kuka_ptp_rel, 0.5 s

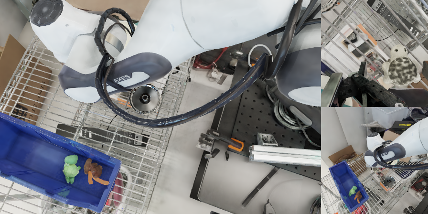R joints 13 65 -7 -68 6 130 46, 734 114 21, -3 -2 -100, 63 77 -3, 86. Camera 433 325 758, 11 -27 -96, -93 -38 0

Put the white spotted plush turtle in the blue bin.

PTP_REL {A1 0.06, A2 -0.44, A3 -0.01, A4 -0.76, A5 0.16, A6 0.46, A7 -0.39}
GRIP(45.9)
